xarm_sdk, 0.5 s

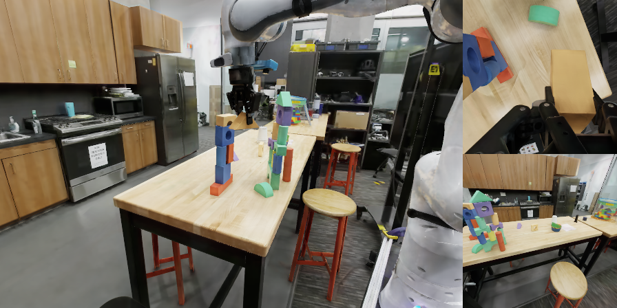R 515 -6 306, -6 -14 -99, -98 21 3, 38. Camera 99 591 422, 59 -75 -30, -78 -62 2
arm.set_servo_cartesian([515.3, -6.5, 306.0, 178.4, -8.3, -101.9])
arm.set_gripper_position(365)

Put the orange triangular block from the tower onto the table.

arm.set_servo_cartesian([481.8, 0.6, 222.7, 180.2, -9.6, -110.1])
arm.set_gripper_position(2)
